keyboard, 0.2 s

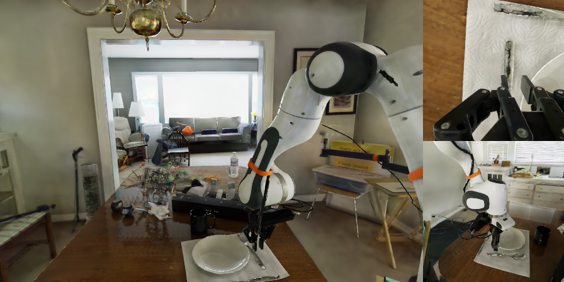R 172 548 758, 0 100 0, -94 0 -33, 25. Camera 611, 0 18 98, 100 1 0

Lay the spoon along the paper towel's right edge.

> x1
